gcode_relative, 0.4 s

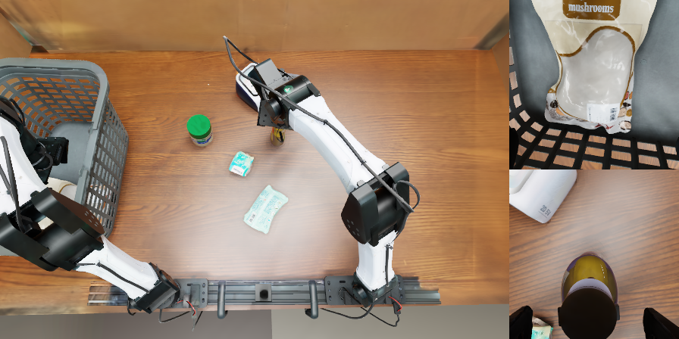R 427 -45 153, 36 -7 -93, -20 -98 0, 70. L 262 498 177, -17 9 -98, 99 -1 -17, 97. Camera 29 34 896, 33 -1 -95, -2 -100 0

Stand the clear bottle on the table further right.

T1 G91 G1 X4.5 Y-1.7 Z-33.0 A-0.1 B-0.2 C-0.1 S70.0
T2 G91 G1 X22.6 Y-18.0 Z51.4 A5.7 B-8.0 C-5.4 S98.0
